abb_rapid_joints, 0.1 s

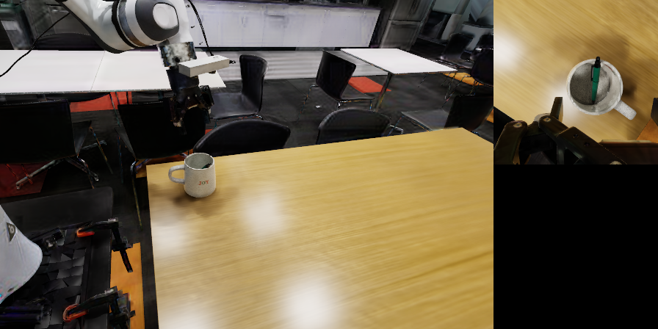R joints -6 -1 35 -135 -24 131 -78, 460 185 206, 16 -27 -95, -85 -53 1, 88. Camera 325 -471 579, 33 74 -59, 93 -36 9
MoveAbsJ [-5.8,-1.2,34.7,-135.5,-23.7,131.0,-77.7], vmax, fine, tool0;
g_MoveTo 88.4;

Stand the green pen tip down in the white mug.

MoveAbsJ [-5.9,-2.0,34.8,-136.1,-23.2,131.5,-78.3], vmax, fine, tool0;
